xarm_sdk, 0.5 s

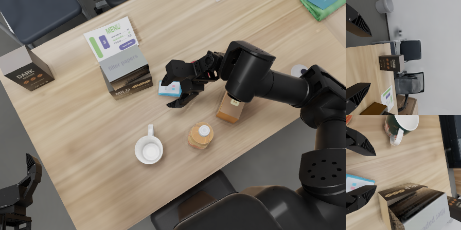R 429 -115 92, 19 60 -77, 95 -31 0, 66. L 474 345 212, 93 -24 -27, -25 -97 -1, 94. Camera 210 1 874, 19 -12 -97, -53 -85 0
right.set_servo_cartesian([429.4, -114.6, 92.1, -180.0, -39.4, 72.1])
right.set_gripper_position(593)
left.set_servo_cartesian([474.0, 344.9, 212.3, -178.5, -74.2, -15.9])
left.set_gripper_position(850)

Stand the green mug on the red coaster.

right.set_servo_cartesian([365.7, -55.0, 124.7, -179.7, -43.7, 107.2])
right.set_gripper_position(401)
